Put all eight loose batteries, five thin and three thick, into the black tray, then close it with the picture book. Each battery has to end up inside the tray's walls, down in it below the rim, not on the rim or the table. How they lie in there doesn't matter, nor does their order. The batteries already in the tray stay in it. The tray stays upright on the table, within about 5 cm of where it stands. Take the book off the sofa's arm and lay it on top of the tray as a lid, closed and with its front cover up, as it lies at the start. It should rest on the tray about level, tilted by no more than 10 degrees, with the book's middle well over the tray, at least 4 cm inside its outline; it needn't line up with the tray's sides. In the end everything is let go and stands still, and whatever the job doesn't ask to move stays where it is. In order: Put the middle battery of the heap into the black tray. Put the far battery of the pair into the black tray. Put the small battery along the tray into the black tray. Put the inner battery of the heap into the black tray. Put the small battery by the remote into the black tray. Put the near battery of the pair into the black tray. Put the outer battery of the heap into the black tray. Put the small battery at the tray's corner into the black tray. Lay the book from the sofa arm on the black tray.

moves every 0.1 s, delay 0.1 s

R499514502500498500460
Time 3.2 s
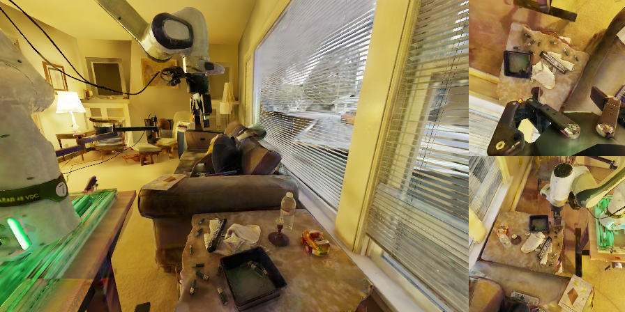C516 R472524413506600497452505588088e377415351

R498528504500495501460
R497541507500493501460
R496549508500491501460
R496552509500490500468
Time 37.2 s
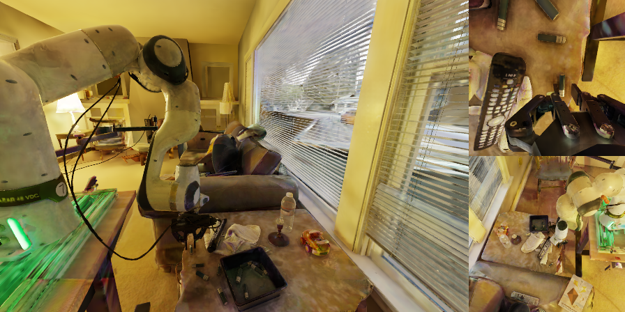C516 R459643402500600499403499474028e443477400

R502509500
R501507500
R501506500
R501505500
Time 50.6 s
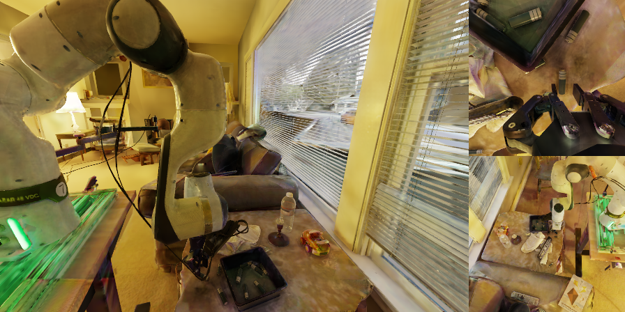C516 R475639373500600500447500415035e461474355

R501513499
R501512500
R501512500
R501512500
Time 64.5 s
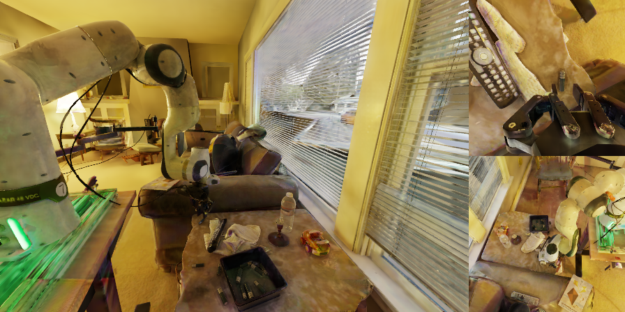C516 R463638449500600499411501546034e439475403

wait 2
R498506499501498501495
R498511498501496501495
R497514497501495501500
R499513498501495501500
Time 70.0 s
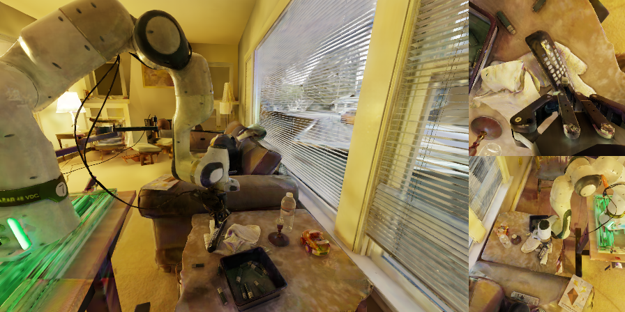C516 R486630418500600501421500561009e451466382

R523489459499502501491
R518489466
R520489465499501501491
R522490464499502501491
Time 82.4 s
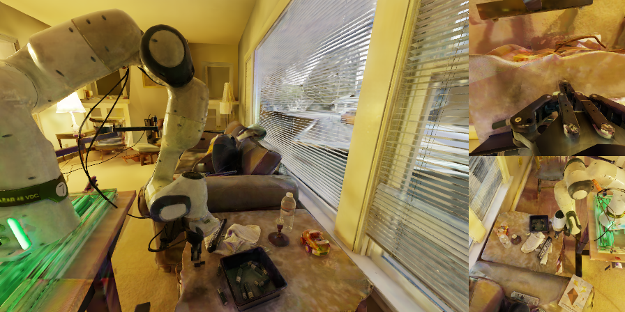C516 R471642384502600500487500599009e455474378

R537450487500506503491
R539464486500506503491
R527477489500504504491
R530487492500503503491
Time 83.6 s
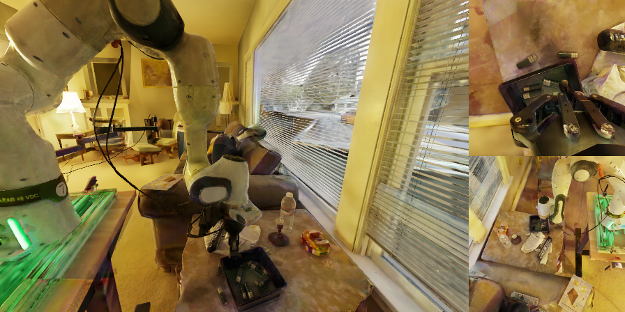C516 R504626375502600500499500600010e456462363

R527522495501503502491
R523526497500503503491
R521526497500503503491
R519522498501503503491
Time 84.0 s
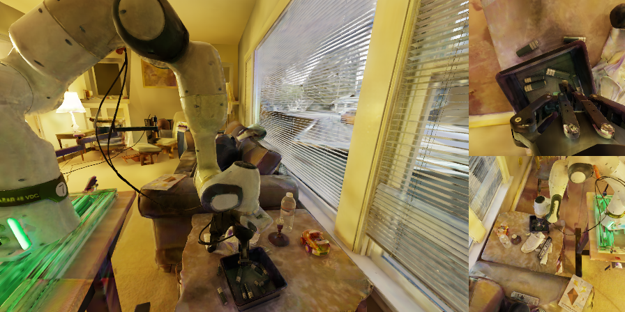C516 R511632373502600499501501600010e459468361

R515518499501503502491
R511515499501503502491
R507512500501502502491
R505510500501502502491
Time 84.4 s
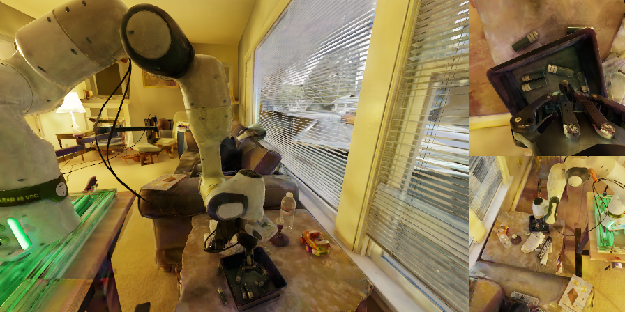C516 R514637373502600499501501600010e461475361

R505509500501502502491
R505509500501503502491
R505508500501503502491
R504505500501503502491
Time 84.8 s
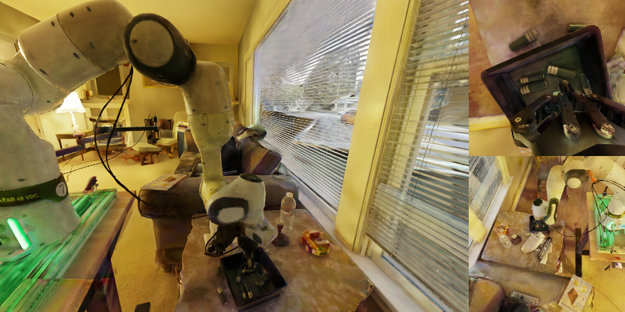C516 R515640373502600499501501600010e461477361

R504503500501503502491
R504500500501503502491
R504499500501503502491
R504498499501503502491
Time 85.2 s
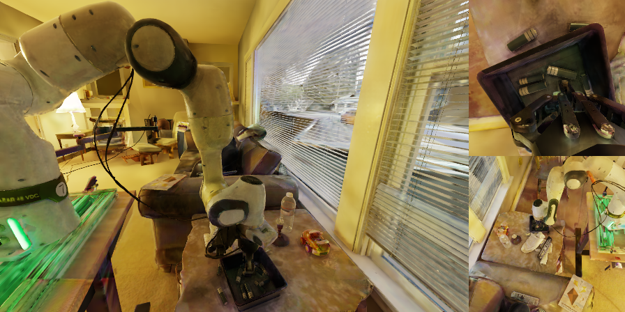C516 R515642373502600499501501600010e462479361

R503498499501503502491
R502499499501503502491
hold
hold
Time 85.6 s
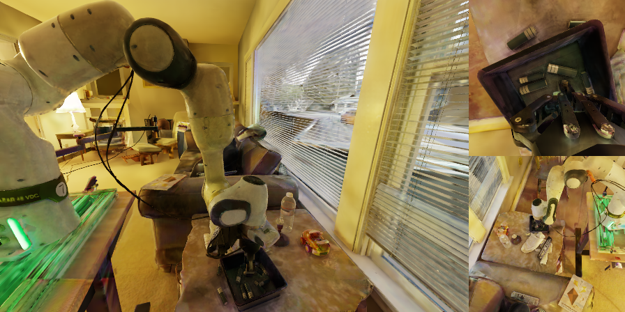C516 R516642373500600500503500600010e462479360

hold
hold
hold
hold
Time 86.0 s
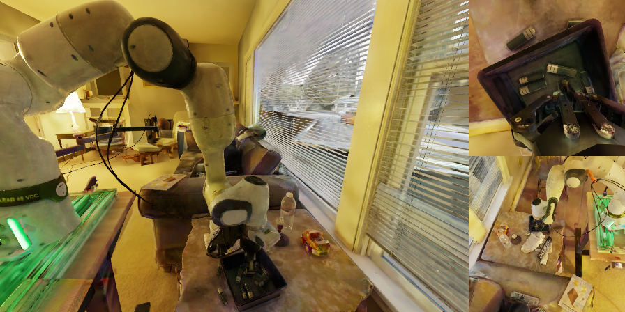C516 R516641373500600500505500600010e462479359

hold
hold
R500500500500499500514
R500500500500499500511
R500500500500499500511
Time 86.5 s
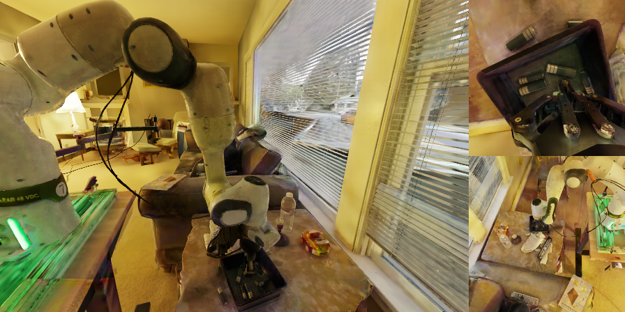C516 R516642373500600500505500600014e462479359

hold
hold
hold
hold
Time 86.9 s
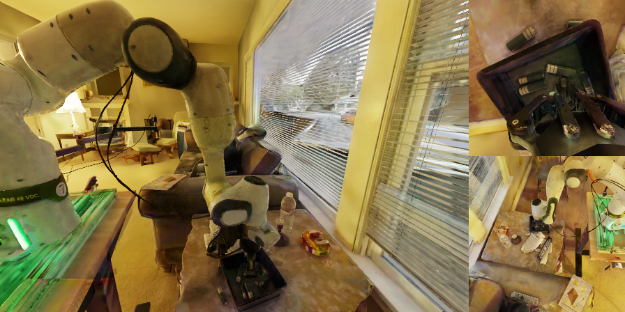C516 R516642373500600500504500600021e462479359

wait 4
R500487499
R500475499
R500461499500498499500
R497450498500497499500
R481453489500490497540
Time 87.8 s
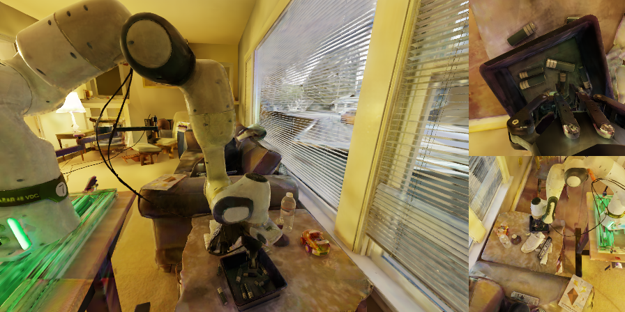C516 R518638373501600500503500600021e461476358

R466460480501485496540
R466472481501487497540
R461482476502486495535
R460486474502483493525
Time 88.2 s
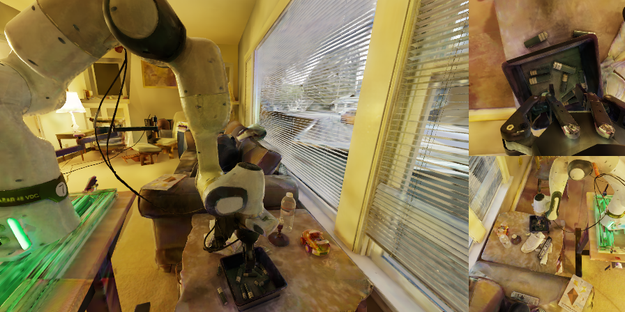C516 R513630369503600501492499600047e459467355

R464488476502484493516
R461488473502483493507
R461487472502482492500
R466486475502484493500
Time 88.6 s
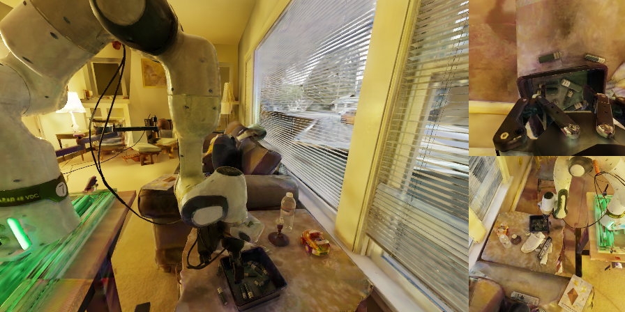C516 R503630363508600504476498597068e459466351

R465489475501483492500
R468491476502482492500
R475492482501486493500
R486502489501490495500
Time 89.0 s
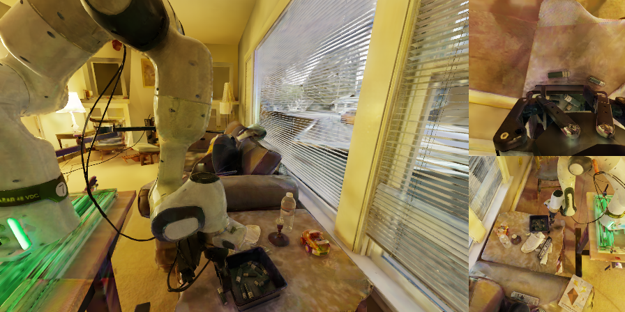C516 R493630356513599507460498592068e459466348

R495510496501493495500
R502515500501495496500
R504515499500496496500
R507514499500497496500
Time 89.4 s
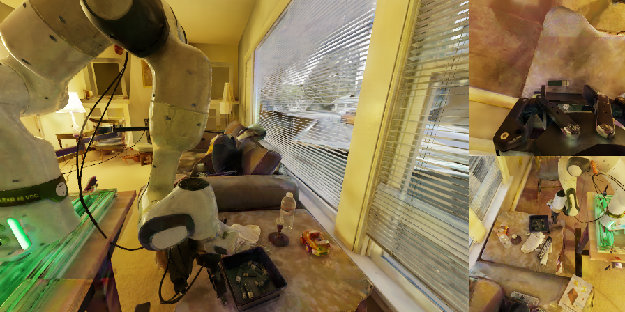C516 R489632354513599509455498589068e460469347

R508512499500497496500
R508510499500498496500
R508509499500498496500
R508508499500498496500
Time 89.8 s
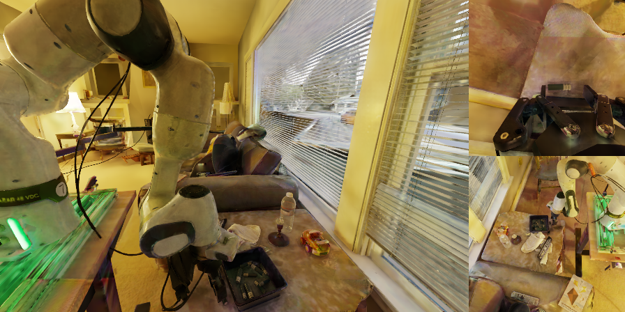C516 R490637354514599509454498589068e461473347

R508508500500498496500
R507506500500499496500
R506503500500499497500
R506501499500499497500e501503500
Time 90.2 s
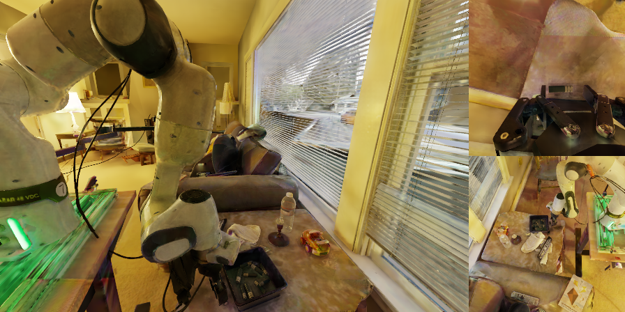C516 R490639354514599509454498589068e462476347

R506499499500499497500
R505498499500499497500
R504498499500499497500
R503498499
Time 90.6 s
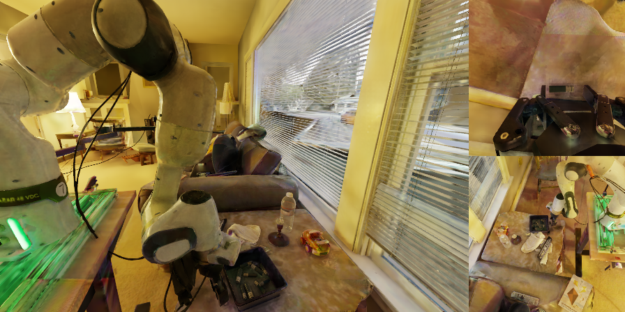C516 R491640354515598509453499588068e462476347

R501498500
hold
R499499501
R498499500
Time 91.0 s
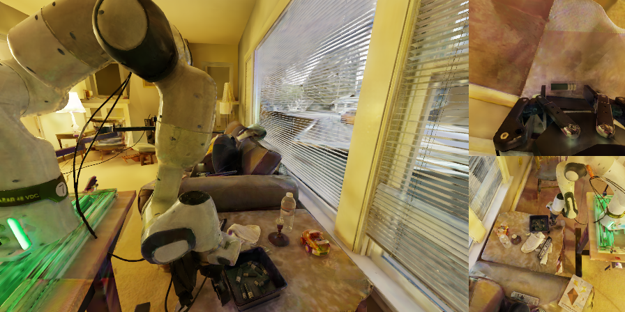C516 R492639354517598509453500588068e462477347

R498499500
R498499500
R498499500
hold
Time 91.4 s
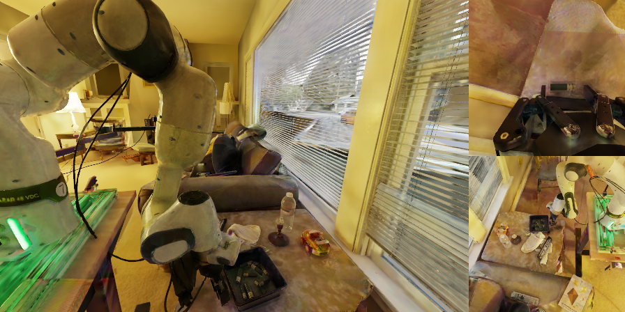C516 R492639354517598510453499588068e462477348

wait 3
R502504501
R504508502
R505511502
R505512502
R506514502
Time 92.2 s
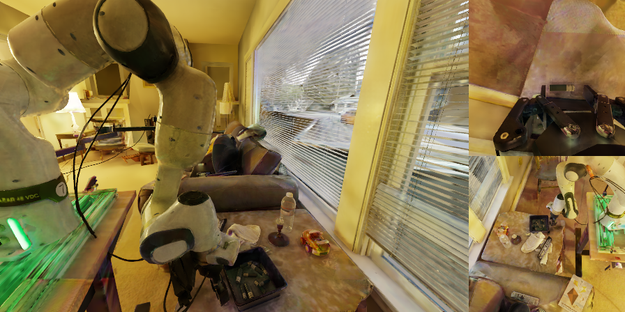C516 R491640355516598510453499588068e462477348

R506516502
R507517502
R507517502
R507515502
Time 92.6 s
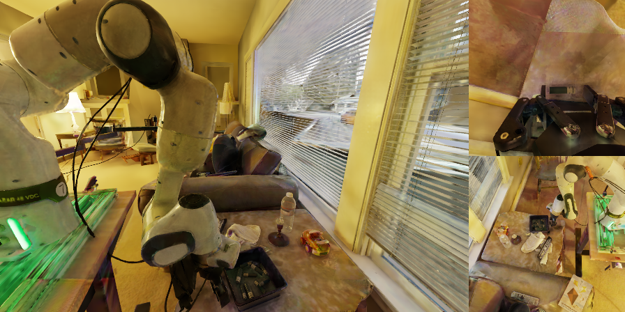C516 R492642355516598510453499588068e463480348

R506512502
R506509501
R505507501
R505506501
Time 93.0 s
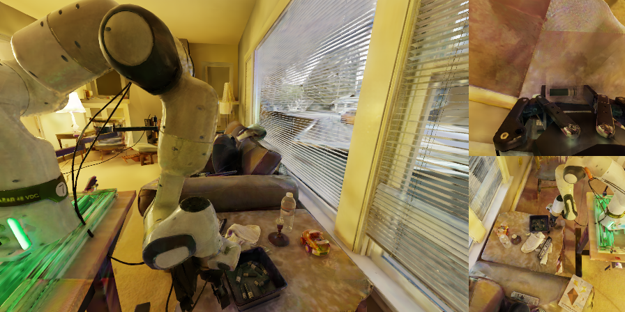C516 R492644355516598510453499588068e463482348

R505506501
R504506501
R502505501
R501503501
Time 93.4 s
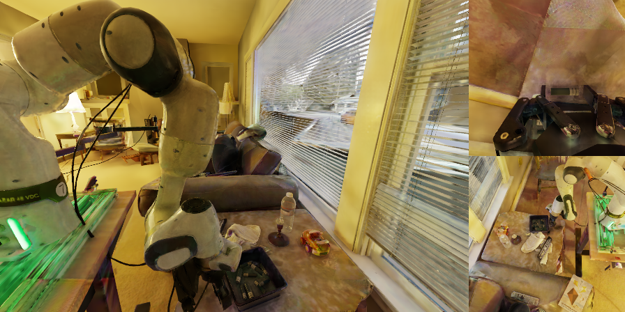C516 R493645355517598510453499588068e464482348

hold
hold
hold
hold
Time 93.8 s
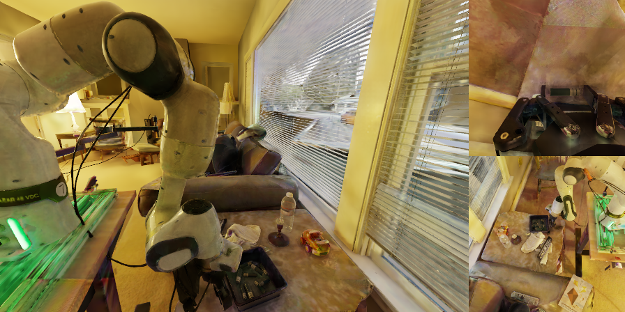C516 R494646356517598510452500588068e464483348

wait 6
R499499499499500500460
R499499499499500500460
R499499499499500500460
R499499499499500500460
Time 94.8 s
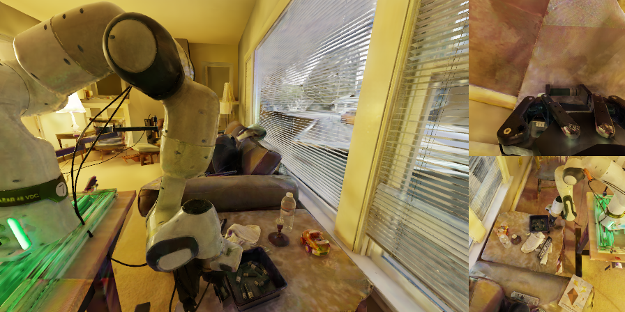C516 R494646356517598509452500588052e464483348

R499499498500500500460
R499499498500500500460
R499499498500500500460
R499499498
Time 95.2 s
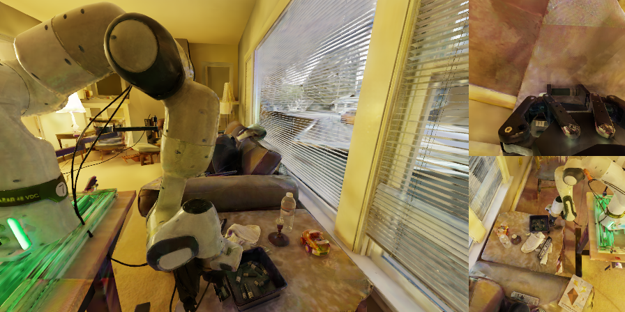C516 R494646356517598509452500588050e464483349

R498499499
hold
hold
R493491498
R488483496
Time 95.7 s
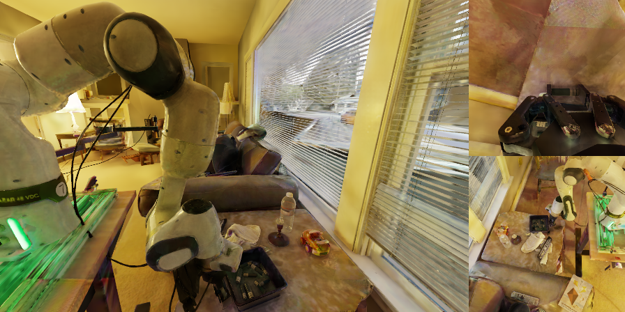C516 R493646355517598509452500588050e464483349

R488472496
R491462497
R503450504499500501490
R514441509498501504490
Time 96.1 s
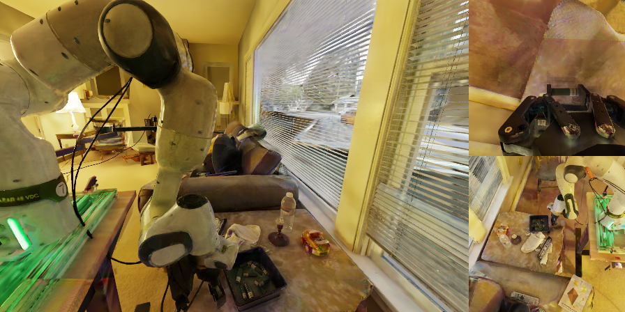C516 R490641353516598508453500588050e462477349

R526451516498501505490
R536462522498501505490
R537475523499501504490
R541489523499501504490
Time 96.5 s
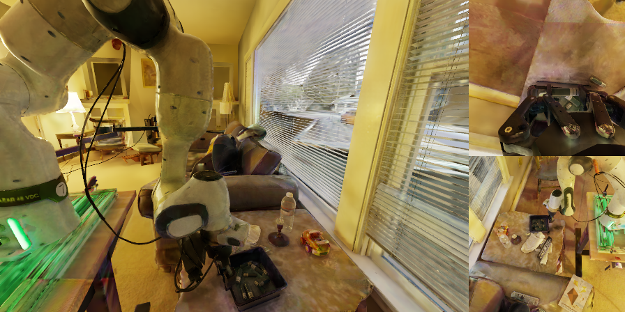C516 R497628357512599505454501589050e458464349

R545497523500501504490
R547502522500501503490
R550505522500502503490
R551510522500502503490
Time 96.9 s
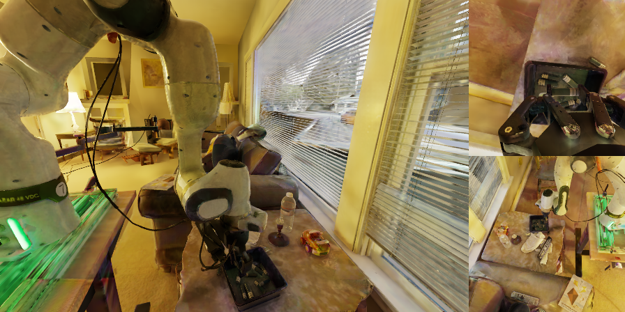C516 R507624363507600502454501589050e457462350

R550514523501502503490
R544524521501502503490
R537530517501502503490
R530533513501502503490
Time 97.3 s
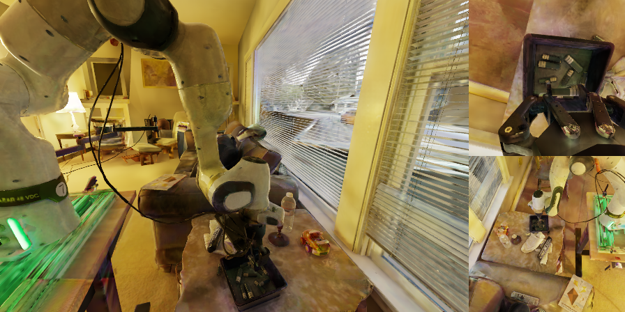C516 R518625368503600500455502589050e459466351

R526532511501502502490
R523528510
R519521509
R515518508
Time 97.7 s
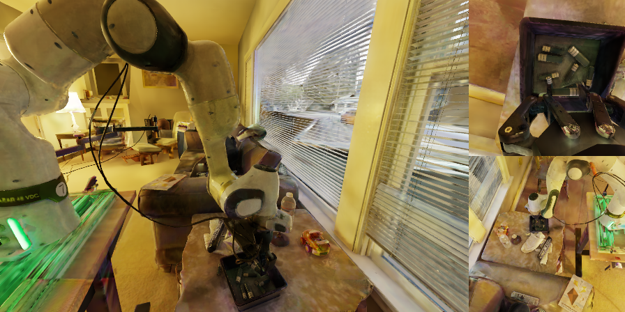C516 R523632370501600499456501590050e461473352

R512516507501501501490
R510516507
R510517507
R509517507
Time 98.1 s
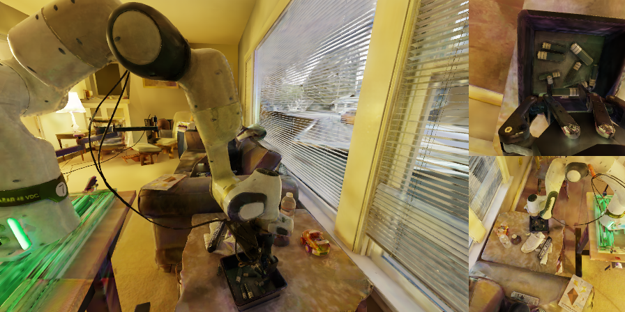C516 R524635370500600498456502590050e462477352

R509517506
R509514505
R509511505
R509509505
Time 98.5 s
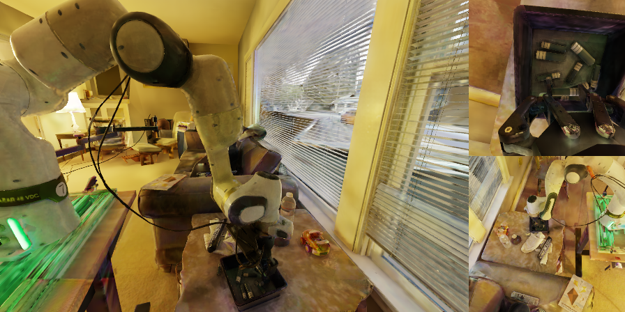C516 R524638370500600498456501590050e463479352

R509507504
R507506504
R504505503
R502503502
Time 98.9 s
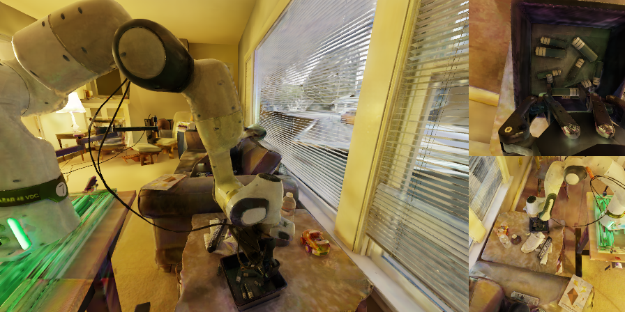C516 R526639371500600499458501591050e463481353

hold
hold
R499498499
R499498499
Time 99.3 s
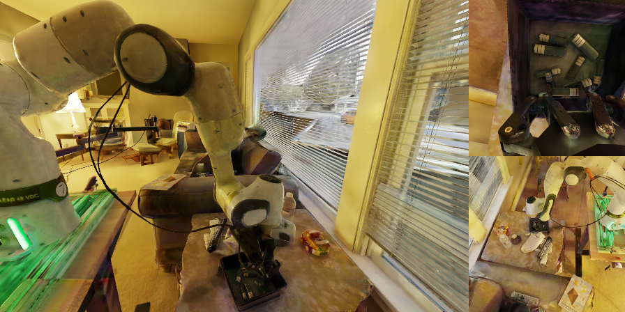C516 R527640372500600499458501591050e463482353

R499498499
R499498499
R499498499
R499498499
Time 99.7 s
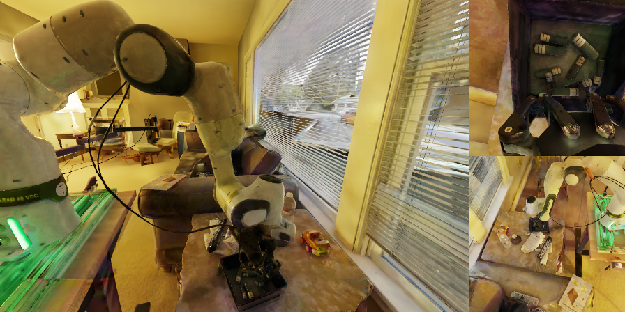C516 R527640372500600500457501590050e463482352

R498498500
R498498500
R498498500
R498498500
R498498500
R498499500500500500514
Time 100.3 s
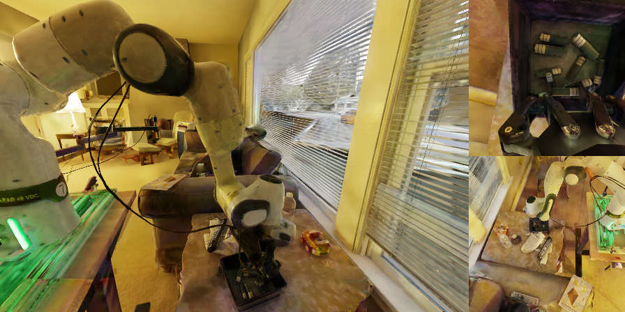C516 R527640372500600500457500590050e463482352

R498499499500500500512
R498499499500500500512
R499498499500500500505
R499498499
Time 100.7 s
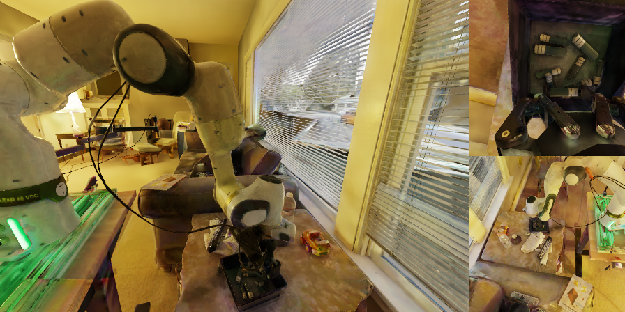C516 R527640372500600500457500590062e463482352

hold
hold
hold
hold
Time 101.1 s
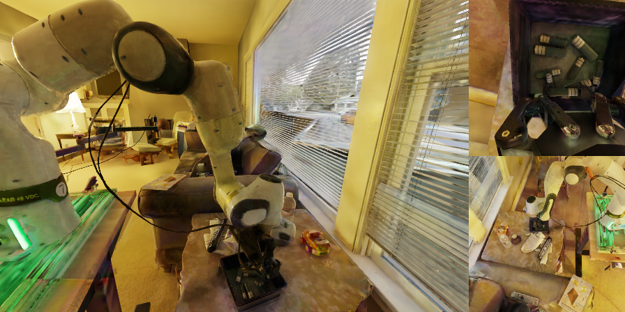C516 R527639372500600500457500590062e463482352

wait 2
R501487501
R501474501
R499456501500504500500
R496442501500508500500
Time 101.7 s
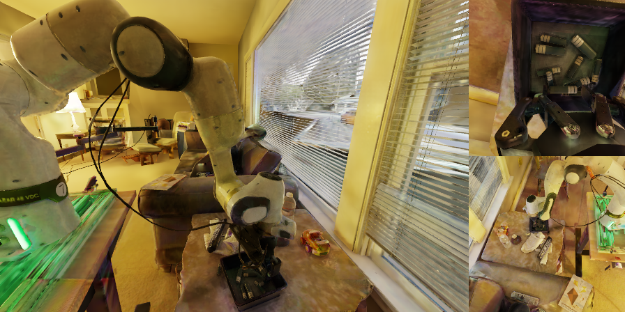C516 R527636372501600500457500590062e462479352

R481445502500515500495
R468454505500522499495
R454471508500524499500
R448485510499524498500
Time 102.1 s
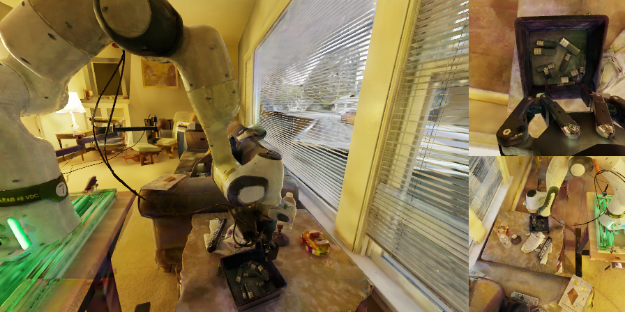C516 R524622372501600501469500595057e459466352

R453494508499521497500
R455497508498521496500
R458496507499521495500
R463495506499520495500
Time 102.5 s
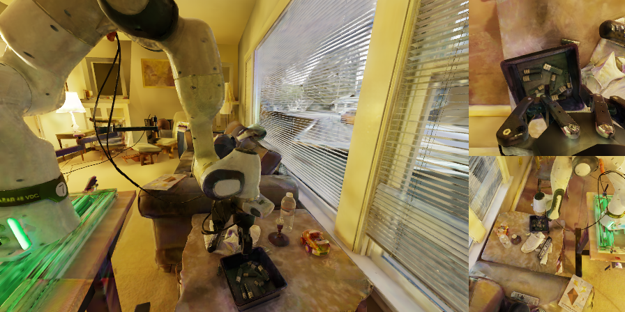C516 R508621376502600501489500599057e455459359

R462495507499520495500
R462495507499521495500
R466496507499519496500
R473507506499521495500
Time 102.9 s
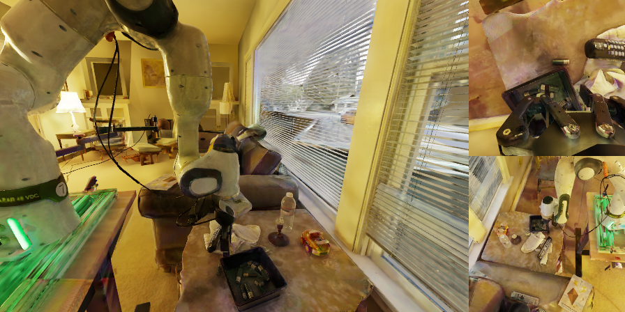C516 R495621378504600500508500600057e451456366

R481518505499524495500
R493527502499518495500
R502534500499511496500
R509536499499506496500
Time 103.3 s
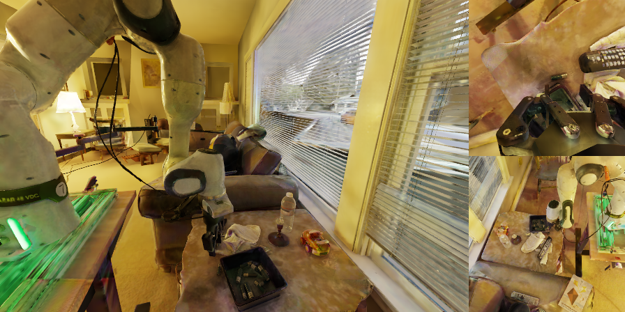C516 R486624380505600498526500596057e450457372

R515534498499504496500
R517527500499503496500
R517524502499502497500
R516521503499502497500
